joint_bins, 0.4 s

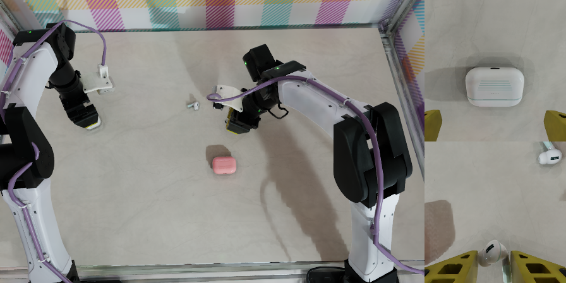R joints 23 124 94 -44 -26 -53, 405 -56 50, 5 50 -86, 98 -17 -4, 24. L joints 3 134 119 -75 0 66, 452 328 60, -1 0 -100, -89 -46 1, 80. Camera -6 2 812, 42 -1 -91, -3 -100 -1

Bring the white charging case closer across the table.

129 132 119 143 129 129 48 128 128 128 128 128 128 220
